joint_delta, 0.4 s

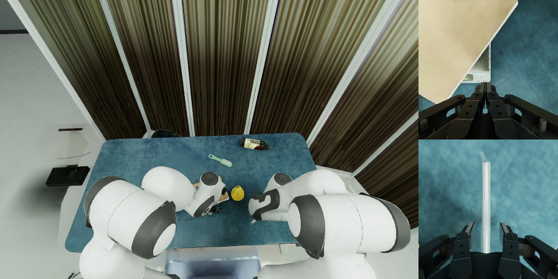R joints -10 3 8 -164 -1 167 5, 354 -257 54, 0 1 -100, -78 -62 -1, 36. L joints -14 8 -17 -154 8 161 -50, 345 32 63, 0 1 -100, -54 -84 0, 1. Camera -45 15 1099, 64 2 -77, 2 -100 -1

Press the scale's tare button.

R502531494508478519518499 L494519510504521514485499
